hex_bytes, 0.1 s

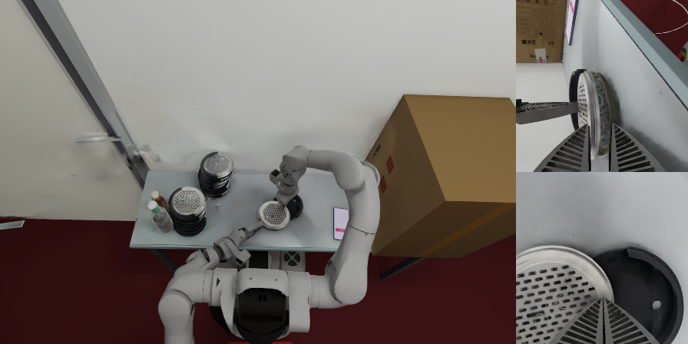R 153 1254 593, 0 100 1, 74 -1 67, 0. L 39 1255 488, 69 39 61, -29 92 -26, 23. Camera 1295, 2 85 53, 100 -3 0

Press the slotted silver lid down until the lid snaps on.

8017FE7E1800800800FFF800800800800800800CD7
